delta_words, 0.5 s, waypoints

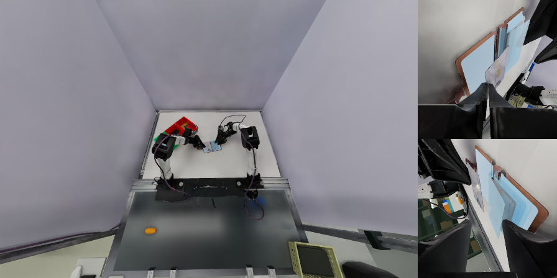R 73 911 509, -87 43 -23, 42 90 8, 43. L -40 923 482, 81 57 16, 55 -82 14, 3. Camera 954, 0 86 51, 100 0 0

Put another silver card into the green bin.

R right 5 down 30 tipaway 2 ccw 1 tipright 4 open 1 L left 5 up 7 near 4 tipaway 0 close 3
